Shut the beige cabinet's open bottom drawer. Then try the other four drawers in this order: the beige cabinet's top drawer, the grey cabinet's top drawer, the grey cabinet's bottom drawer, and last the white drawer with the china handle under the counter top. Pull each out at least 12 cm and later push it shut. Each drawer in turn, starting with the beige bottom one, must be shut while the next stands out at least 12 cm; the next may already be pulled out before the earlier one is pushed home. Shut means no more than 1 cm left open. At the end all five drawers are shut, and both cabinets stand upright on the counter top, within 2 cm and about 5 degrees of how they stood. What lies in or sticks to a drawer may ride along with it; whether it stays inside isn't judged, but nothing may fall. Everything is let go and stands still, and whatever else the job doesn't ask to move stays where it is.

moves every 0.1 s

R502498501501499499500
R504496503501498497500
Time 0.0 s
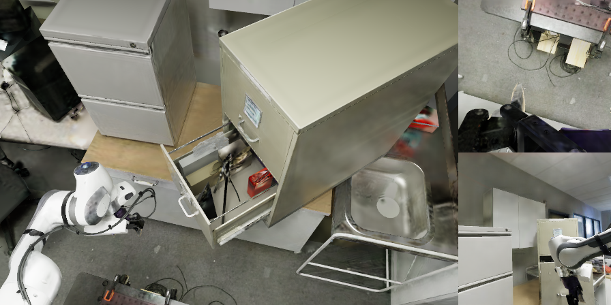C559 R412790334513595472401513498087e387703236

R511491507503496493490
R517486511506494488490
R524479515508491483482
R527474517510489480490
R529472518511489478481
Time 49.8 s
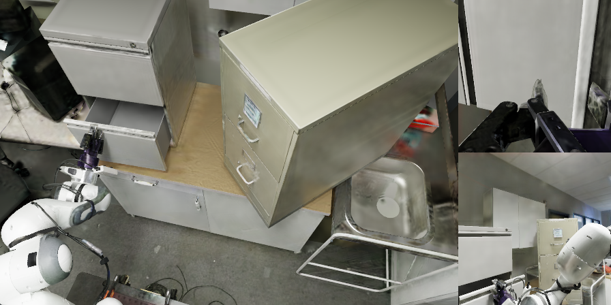C559 R371765437518465592504594535050e377709289

R497507487492501499500
R497510489492500499500
R497510489493500498500
R498512490492501498500
R499514491492501498500
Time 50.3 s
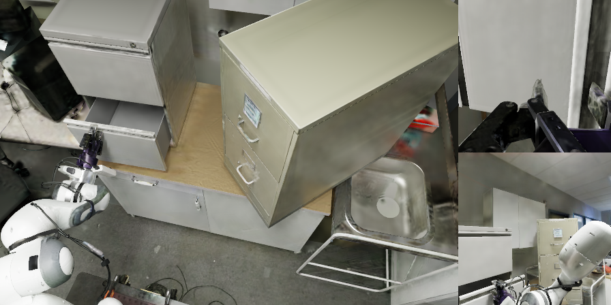C559 R371767437518471594503596529050e378708287

R499512491493501498500
R499509491494501498500
R499506491495501497500
R499505491496501497500
R499505492497500497500
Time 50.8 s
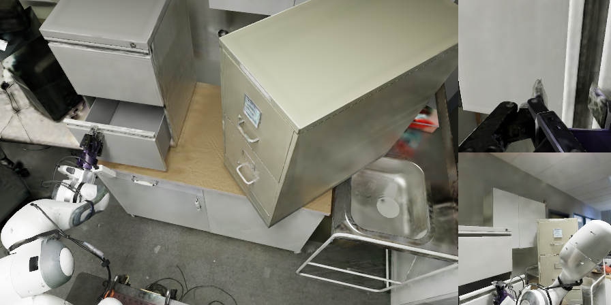C559 R371768437518474595503596526050e379707287

R499505492497500497500
R500505492497500498500
R501503493
R502501495
R502500497
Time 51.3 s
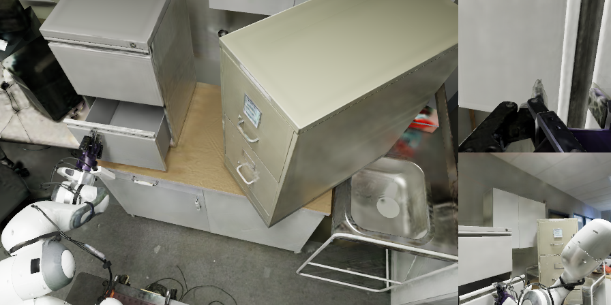C559 R371769435518476595505597523050e380707285

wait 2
R499501502
R498501502
R499501502
R499501502
R499501502
R499501502
R499501502
R499501502
R498504496
R497507489
R497515490
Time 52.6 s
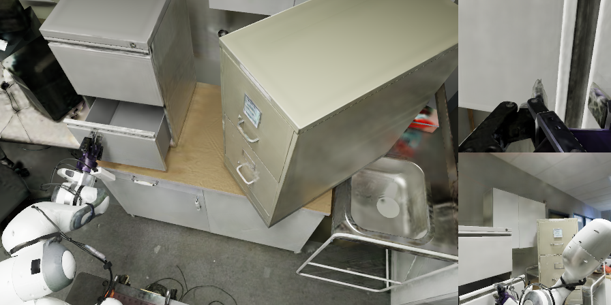C559 R371771434518477596505597522050e381706285

R498521492
R501516501
R502512510503500501500
R503506516503500502500
R503501520504500502500
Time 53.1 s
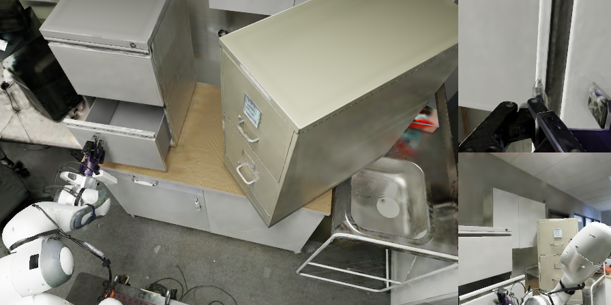C559 R371777434517479596506598521050e379708288

R503498522504500502500
R503498523503500502500
R504498530503500502500
R506498539
R508498550
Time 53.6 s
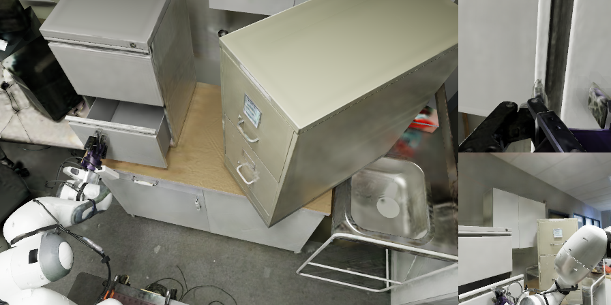C559 R372776441518477596506597522050e376711292

R509498558
R509498556
R509498559
R510498560
R508498549
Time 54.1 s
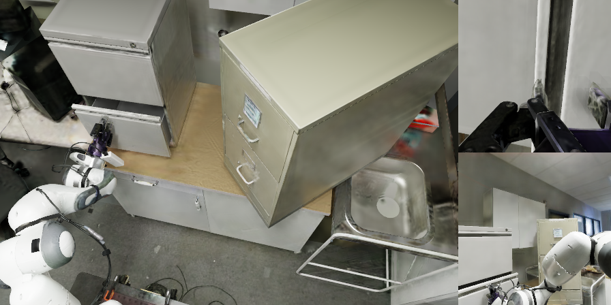C559 R375777456519477596506597522050e373717302

R507498545
R506498542
R506498538
R505498535
R504498529e490521518
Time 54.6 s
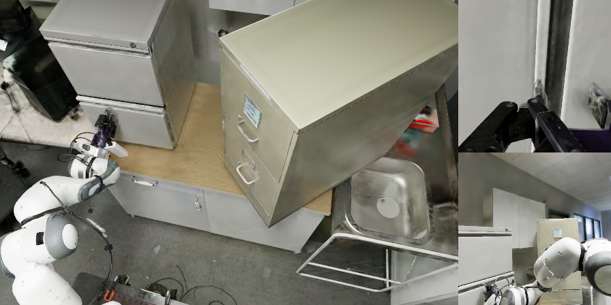C559 R377777467519477595506597522050e371723308

R503498525e490518515
R502498521
R502498518
R502498517
R502498516
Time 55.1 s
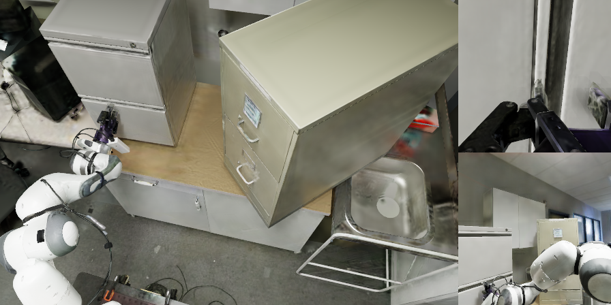C559 R378777471518477596506597523050e370726311

R502498516
R502498518
R501499512500499502500e489511506
R500501506e489507502
R497504492498499502500
R495508477497500502500
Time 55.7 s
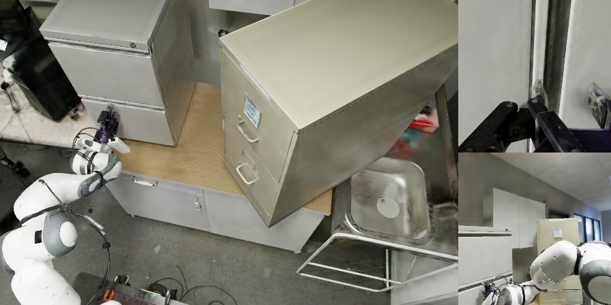C559 R378778470518479596506598520050e369726310

R493508470496500503500
R494512460495500504500
R498513454494501505500
R502512455494502505500
R506517456493503505500
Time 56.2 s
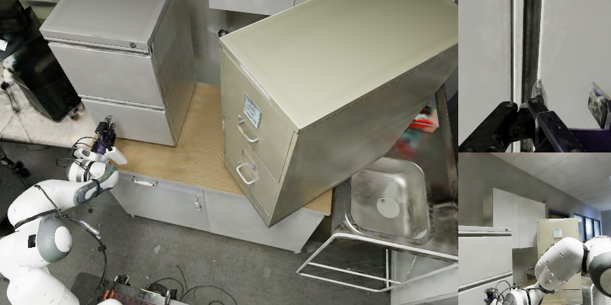C559 R375786460517487598504599512050e368722305

R509523458492503505500
R510528460491503504500
R511531461490504504500
R511532463490504504500
R510532463490504505500
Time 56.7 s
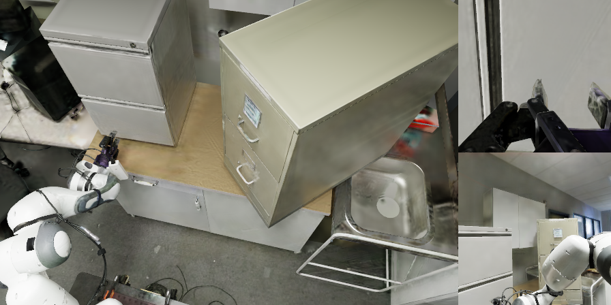C559 R378800448520500598501600499050e370718301

R508521472493503504500
R508521472493503504495
R508523471493503504495
R508528468492504505500
R506520474494503504500
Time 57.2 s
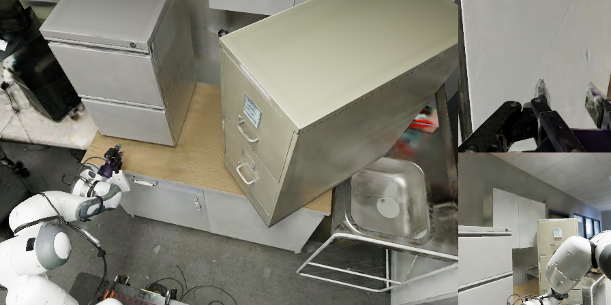C559 R381812439522512597499599488045e371717300

R506522474494503505493
R506524473493503505493
R508529469492504506495
R506521475494504505500
R506522475494504505500
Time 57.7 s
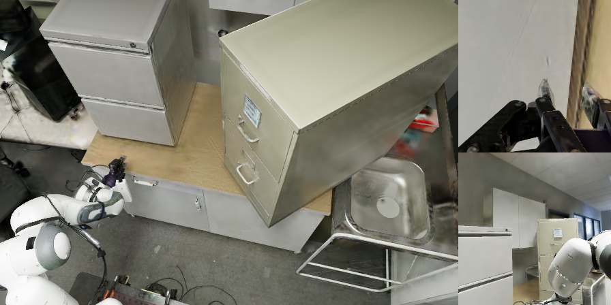C559 R384823431524522595497597478038e371717300

R506525474493504506500
R507530471492504506500
R506523477494503505500
R508525477494504505500
R509528476493504505500
